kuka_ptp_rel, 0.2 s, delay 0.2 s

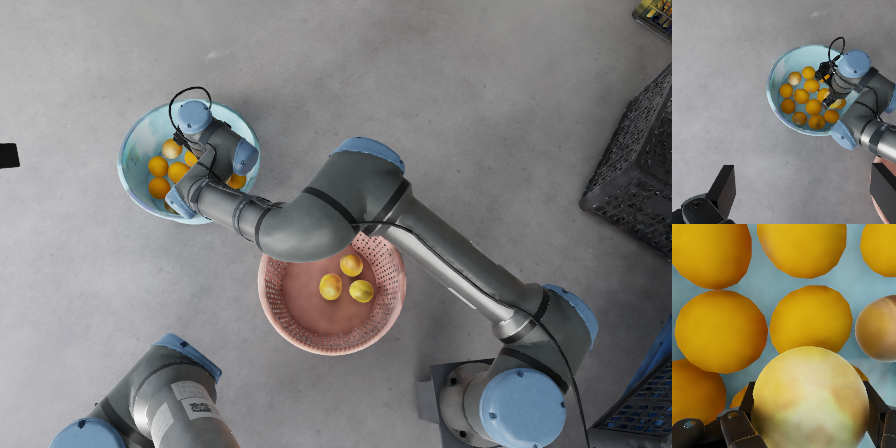R joints -42 -170 -48 -52 90 5, 655 202 91, 0 0 -100, 66 -75 0, 65. L joints -46 -54 -110 -84 71 40, 377 380 777, 48 0 -88, -1 -100 -1, 88. Camera 71 -5 1323, 31 -8 -95, -11 -99 5

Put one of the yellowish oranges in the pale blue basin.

R: PTP_REL {A1 0.01, A2 0.33, A3 -0.51, A4 0.31, A5 -0.13, A6 0.02}
R: GRIP(87.6)
